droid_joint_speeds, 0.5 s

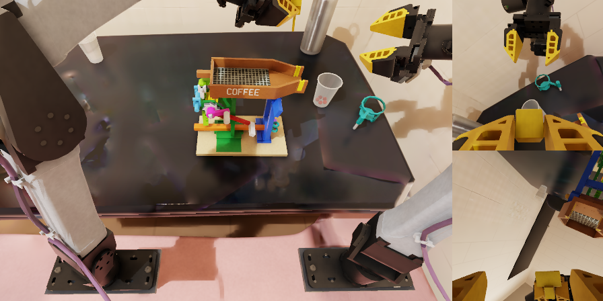R joints -31 97 87 -68 -71 75, 365 -282 275, 54 78 -33, -82 38 -43, 60. L joints -30 107 109 -34 53 61, 354 -106 352, 4 -95 -32, -84 14 -53, 17. Camera -81 11 547, 57 -1 -82, -1 -100 0

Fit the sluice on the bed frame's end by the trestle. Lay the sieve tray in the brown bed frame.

[0.00, 0.00, 0.00, 0.01, -0.01, 0.00, 0.35, -0.14, 0.32, 0.34, -0.24, -0.17, -0.45, 1.00]
